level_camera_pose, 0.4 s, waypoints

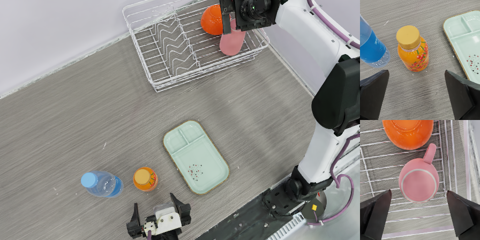R 180 615 523, -13 80 59, 98 0 22, 85. L -62 650 11, -30 28 91, 95 10 28, 86. Camera 758, 0 94 33, 100 0 0
R545654381487580559598500522085 L484662253470528591595510528086

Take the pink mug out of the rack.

R544658384486578561597499523085 L484663253470528591595510528087
